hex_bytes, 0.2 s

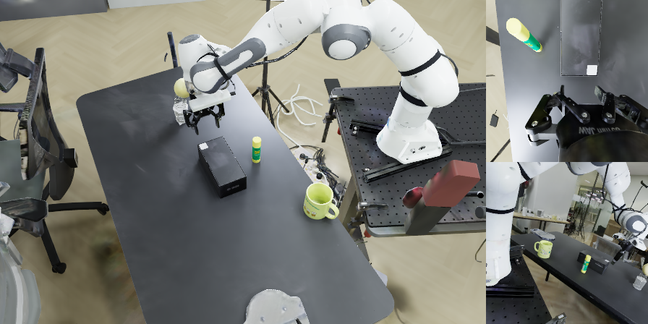R -128 1104 1008, 11 97 -22, -91 1 -42, 73. Camera 1206, 0 79 61, 100 0 0

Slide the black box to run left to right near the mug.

7AE7FD98B800800800220
